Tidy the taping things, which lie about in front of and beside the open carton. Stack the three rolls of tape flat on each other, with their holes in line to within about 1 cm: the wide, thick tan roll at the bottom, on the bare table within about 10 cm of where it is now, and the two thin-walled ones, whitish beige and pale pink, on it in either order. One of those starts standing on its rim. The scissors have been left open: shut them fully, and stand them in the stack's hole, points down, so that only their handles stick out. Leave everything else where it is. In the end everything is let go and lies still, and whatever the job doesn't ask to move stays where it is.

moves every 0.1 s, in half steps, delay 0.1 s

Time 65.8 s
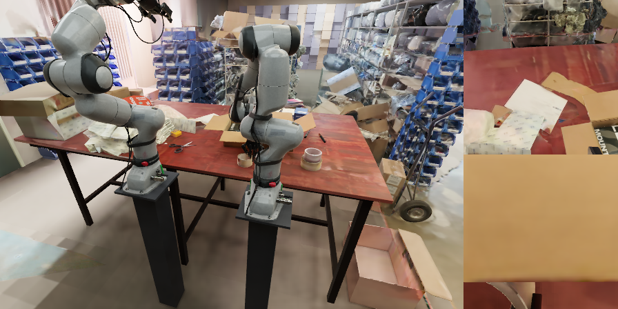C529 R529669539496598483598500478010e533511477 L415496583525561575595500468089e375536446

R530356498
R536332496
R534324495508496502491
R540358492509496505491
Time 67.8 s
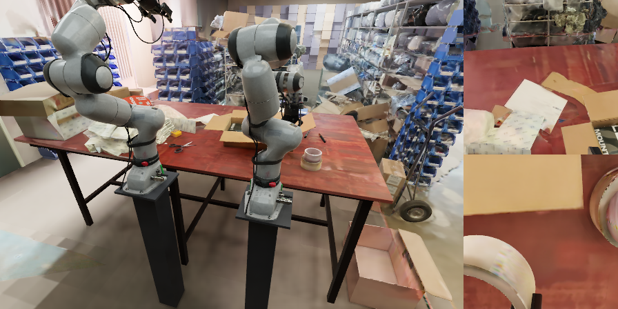C529 R579630534499599483597497476010e524512452 L415496583525561575595500468089e375536446

R576504506500494509491
R588504505501494507491
R571504506501494507491
R575510508501494507491
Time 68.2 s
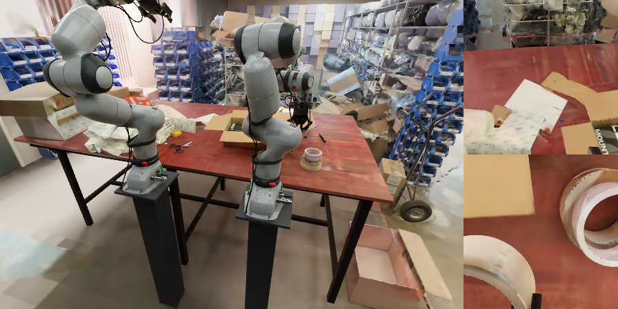C529 R590630533498599483597498476010e529511457 L415496583525561575595500468089e375536446

R579514508500494504491
R588516508500494504491
R572516509502494505491
R573522507501494507491
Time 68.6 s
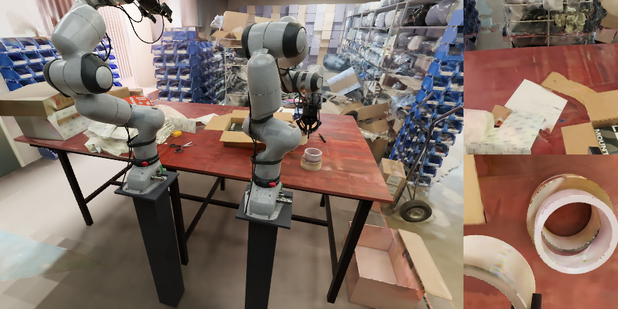C529 R602631533498598483597497475010e534510462 L415496583525561575595500468089e375536446

R572524509502494505491
R571524508502492505491
R564524507500492504491
R553520507500494504491
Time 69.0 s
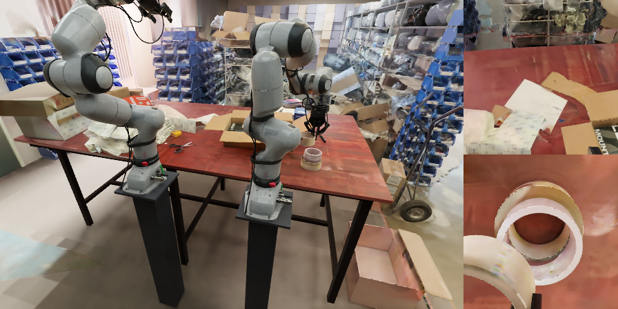C529 R612633532498598483597498476010e541510467 L415496583525561575595500468089e375536446

R544518507500494504491
R537516508502494505491
R530514507503494504491
R527512505503494504491
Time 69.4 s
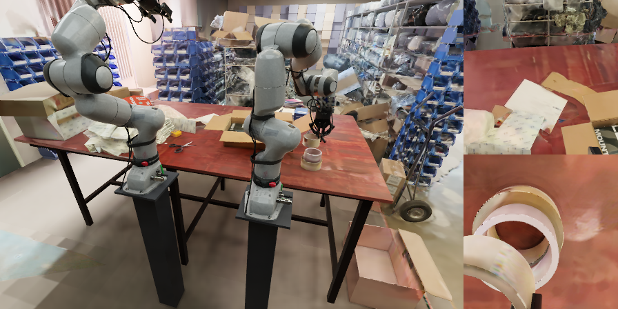C529 R618635532497598482597499475010e545510470 L415496583525561575595500468089e375536446

R524510506501492503491
R524510506501492503491
R524510506501492503491
R522510505503494504491
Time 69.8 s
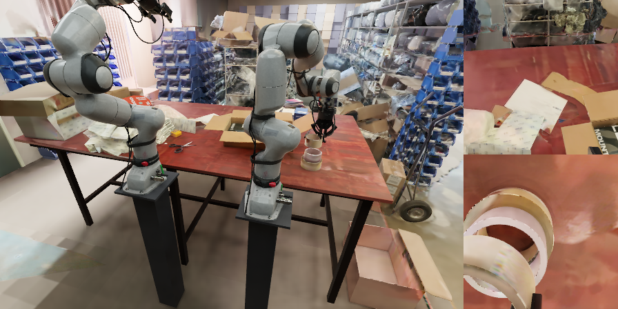C529 R621636532497598482597498476010e547511472 L415496583525561575595500468089e375536446

R516510504503494504491
R512508504503494504491
R506508505501494503491
R505506507501494503491
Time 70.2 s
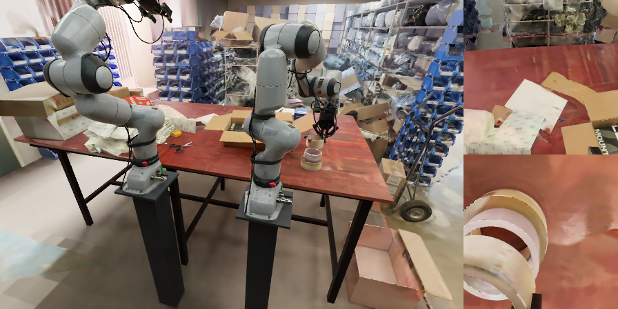C529 R623636532497598482597499476010e549511472 L415496583525561575595500468089e375536446

R505506507501494503491
R503506506501494503491
R502506505
R500504504
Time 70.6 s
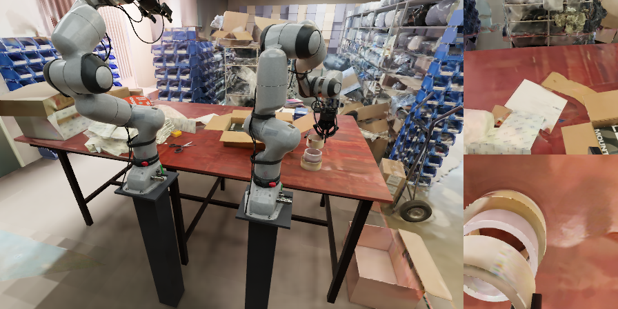C529 R624637532497598482598499478010e549511473 L415496583525561575595500468089e375536446

R498500504
R495498504
R495498504
R495498502
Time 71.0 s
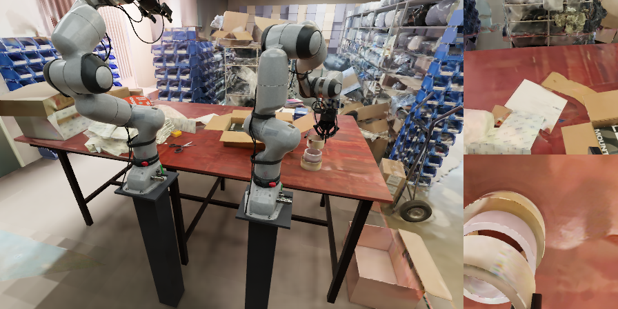C529 R624637533497598482598500479010e550511474 L415496583525561575595500468089e375536446

R496498500
R496498498
R496498498
R496498500
R496498500
R496498500
R496498500
R496498500
R496498500
R496498500
R496498500
R496498498
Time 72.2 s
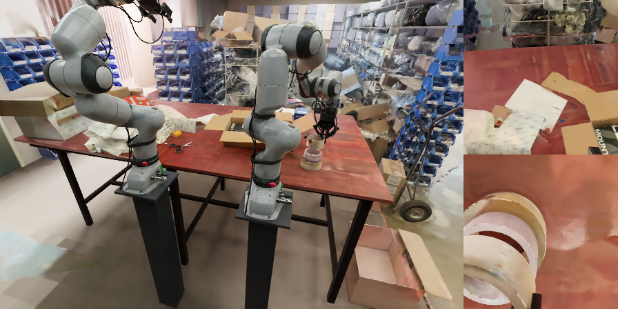C529 R624637533496598483598500479010e550511474 L415496583525561575595500468089e375536446

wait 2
R498516499497500505491
R499532497497500510491
R501546498496500512491
R506556501494500511491
R510554503495498509491
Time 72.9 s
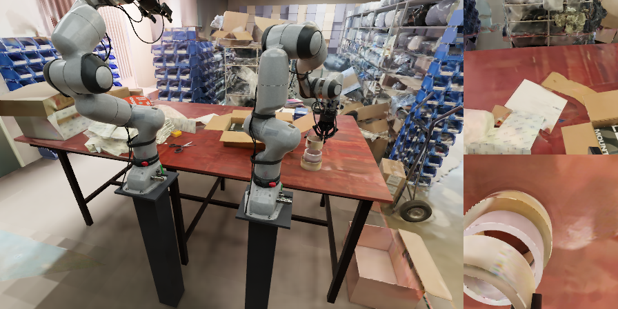C529 R623639532494598483597502478010e551511474 L415496583525561575595500468089e375536446

R512546507497498505491
R515532510
R517520511
R517514511
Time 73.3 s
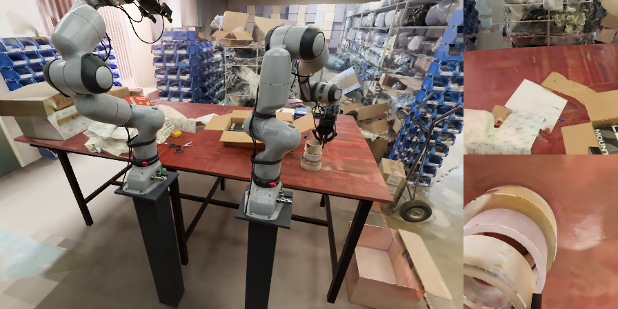C529 R622644531490598480597505477010e554512477 L415496583525561575595500468089e375536446

R517512511
R515512510
R513512509
R511512508502498501526
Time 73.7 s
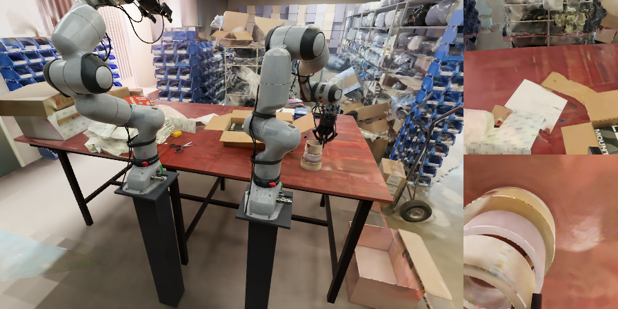C529 R623645532491598480597505477010e555513478 L415496583525561575595500468089e375536446

R510512507500498500526
R506508505500498500526
R501504503500500500515
hold
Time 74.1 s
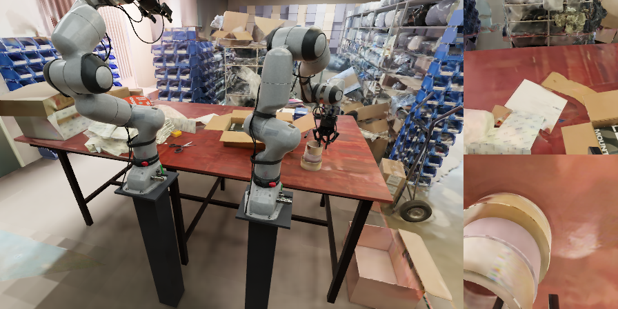C529 R624646533491598481597505478034e557513479 L415496583525561575595500468089e375536446

hold
R499496497
R498496499
R498496499
R498496499
R498496499
R498496499
R499466502
R500434504
R486396513
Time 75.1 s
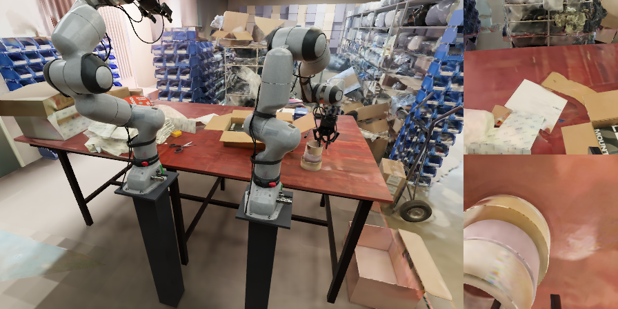C529 R625645533491598481597505478035e556513479 L415496583525561575595500468089e375536446

R472368519
R446394526500504500500
R424430528501506498500
R410470530499508497500
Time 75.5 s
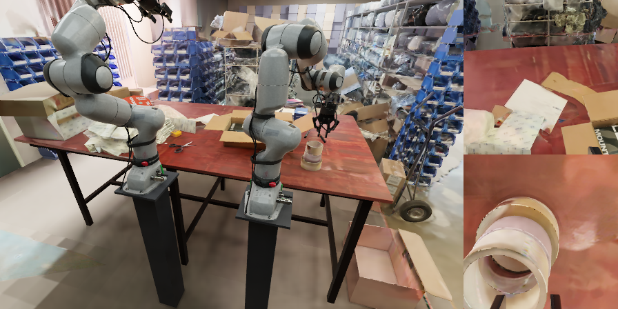C529 R621629538491598482597505478035e550511474 L415496583525561575595500468089e375536446

R424494516496508498500
R420504515496508498500
R417504515498510499500
R410502521499512497500
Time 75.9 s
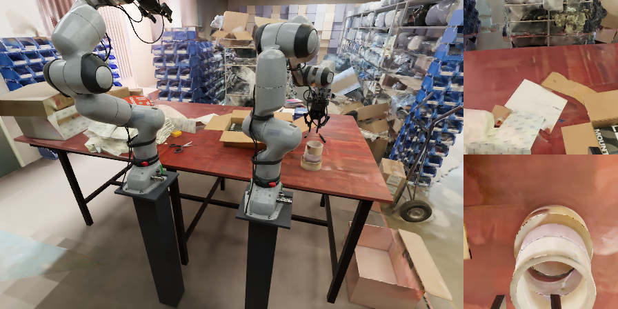C529 R610627543491598483597505477035e545510471 L415496583525561575595500468089e375536446

R427498514500510496500
R426496516500510496500
R423496518501510494500
R415498523501510494500
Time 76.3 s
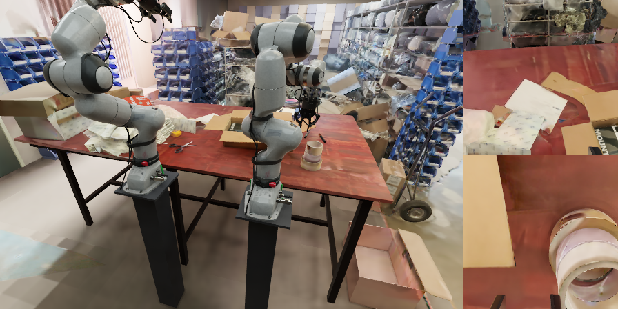C529 R598626548490598484596505474035e542510469 L415496583525561575595500468089e375536446

R430500517501508494500
R428500517501510494500
R425500517501510494500
R416500522501512494500
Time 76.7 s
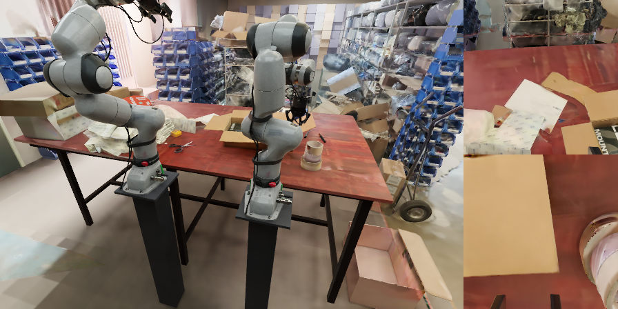C529 R587626552491598485596505471035e539510467 L415496583525561575595500468089e375536446

R431500516501510494500
R429500515501510494500
R426500516503510495500
R417500520503512495500
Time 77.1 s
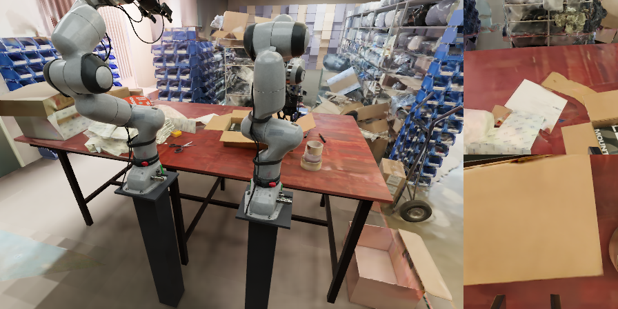C529 R575625557491599486595504468035e536510466 L415496583525561575595500468089e375536446

R434502513501510494500
R432502514501510494500
R427502514501512494500
R418502518504512493500
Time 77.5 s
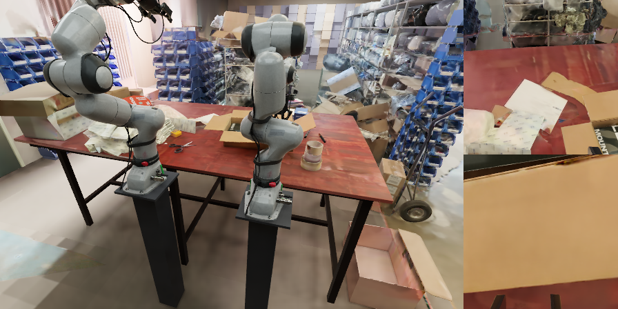C529 R564625561492599487594504465035e535510465 L415496583525561575595500468089e375536446

R434502513502510492500
R431502511502510492500
R428500512503512495500
R419502516503514495500
